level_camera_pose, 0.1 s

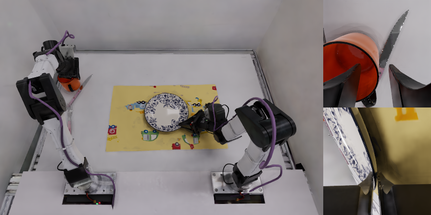R 99 829 373, -69 54 47, 41 84 -36, 5. L -451 777 617, 0 87 50, 100 1 -1, 42. Camera 851, 0 87 49, 100 0 0
R525707343431554547541584464005 L387694404500587550600501499042

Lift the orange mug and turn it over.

R525709343430554547541584464000 L388695406502586551600499498042
